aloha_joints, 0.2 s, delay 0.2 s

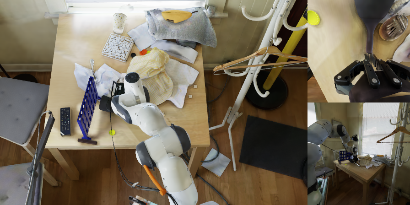R joints 49 48 -7 -87 6 135 116, 511 491 30, 0 1 -100, 97 26 0, 17. Camera -254 72 1835, 42 17 -89, 38 -93 0
[0.864, 0.835, -0.124, -1.525, 0.110, 2.355, 2.029, 0.20]

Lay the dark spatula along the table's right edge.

[0.864, 0.668, -0.144, -1.643, 0.093, 2.299, 2.016, 0.00]
